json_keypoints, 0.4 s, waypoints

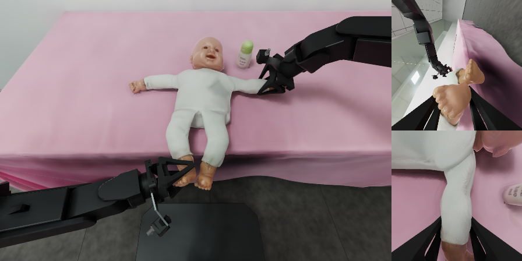R 606 -196 37, 16 45 -88, 99 -12 12, 45. L 322 38 49, 34 -94 -5, -19 -2 -98, 45. Base. Camera 216 26 423, 50 -1 -87, 0 -100 0
{"right": {"points": [586.9, -249.7, 142.4, 574.3, -191.6, 33.2, 638.1, -199.7, 40.7]}, "left": {"points": [281.3, 150.9, 54.5, 316.2, 37.8, 16.8, 328.2, 38.7, 80.3]}, "base": [0.0, 0.0, 0.000]}

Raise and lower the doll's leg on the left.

{"right": {"points": [617.0, -198.4, 196.5, 597.2, -193.2, 75.3, 650.2, -186.1, 78.8]}, "left": {"points": [302.3, 151.7, 150.1, 319.2, 38.9, 104.0, 350.7, 38.7, 147.6]}}
